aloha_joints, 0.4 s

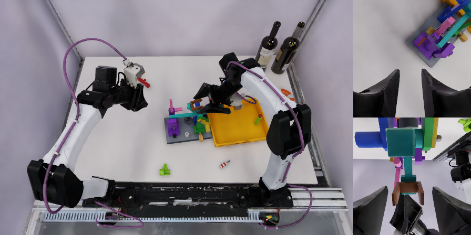R joints 20 107 96 -71 -33 106, 315 -53 205, -9 56 -82, -99 -14 2, 64. L joints -12 75 68 -38 27 10, 315 165 231, 52 -58 -63, -61 -77 20, 27. Camera -170 12 970, 49 3 -87, 1 -100 -3
[-0.213, 1.305, 1.181, -0.661, 0.467, 0.171, 0.32, 0.355, 1.861, 1.675, -1.246, -0.582, 1.853, 0.76]

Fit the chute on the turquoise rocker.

[-0.213, 1.305, 1.181, -0.661, 0.467, 0.171, 0.32, 0.340, 1.858, 1.693, -1.264, -0.588, 1.835, 0.77]
